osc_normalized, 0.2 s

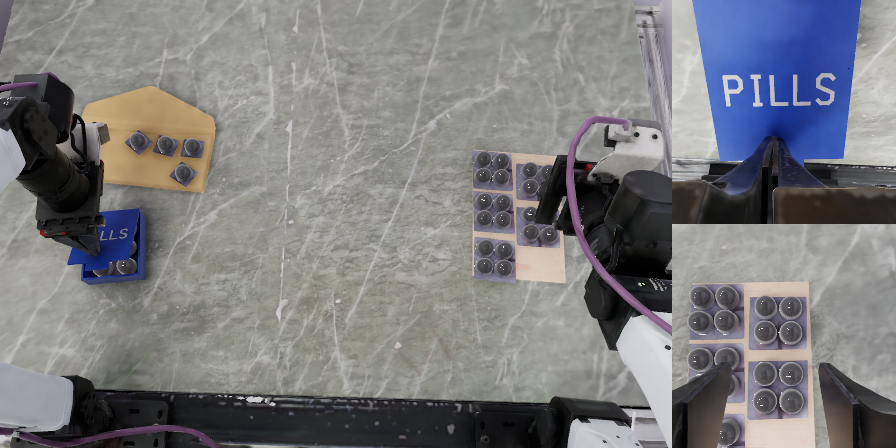R 323 -324 124, 86 -6 -51, -7 -100 0, 59. L 235 319 85, -5 -1 -100, 12 -99 1, 0. Camera 15 -10 833, 33 0 -94, 3 -100 1

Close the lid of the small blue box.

[0.000, 0.000, 0.000, 0.000, 0.000, 0.000, -0.35, -0.016, -0.003, -0.052, 0.001, -0.008, -0.002, 1.00]
